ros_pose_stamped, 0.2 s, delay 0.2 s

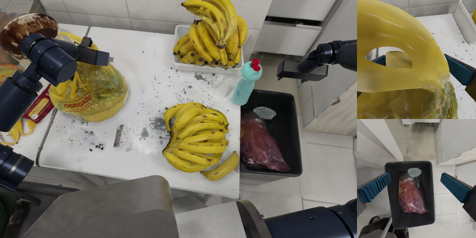R 559 -654 -56, 31 -20 -93, -38 -92 7, 92. L 674 114 138, 54 -27 -80, -44 -90 1, 92. Camera 54 -53 818, 43 -9 -90, -20 -98 0
right_pose: {position: {x: 0.5591, y: -0.6540, z: -0.0564}, orientation: {x: 0.965, y: -0.186, z: 0.172, w: 0.068}}
right_gripper: {position: 0.0918}
left_pose: {position: {x: 0.6739, y: 0.1135, z: 0.1379}, orientation: {x: 0.924, y: -0.215, z: 0.307, w: 0.076}}
left_gripper: {position: 0.0916}

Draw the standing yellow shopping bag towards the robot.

right_pose: {position: {x: 0.5593, y: -0.6539, z: -0.0563}, orientation: {x: 0.965, y: -0.186, z: 0.173, w: 0.068}}
right_gripper: {position: 0.0920}
left_pose: {position: {x: 0.6863, y: 0.1075, z: 0.1179}, orientation: {x: 0.923, y: -0.217, z: 0.308, w: 0.075}}
